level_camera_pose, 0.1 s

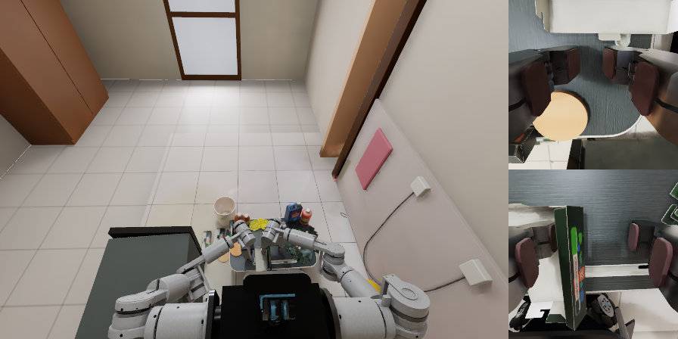R 150 1533 573, 4 100 0, 100 -4 1, 101. L 2 1524 541, 14 99 0, 3 0 -100, 40. Camera 1549, 1 76 65, 100 -2 0
R538883393504600500600496501101 L500881385514599500503500400040

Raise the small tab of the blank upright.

L500882386514599500503500400037
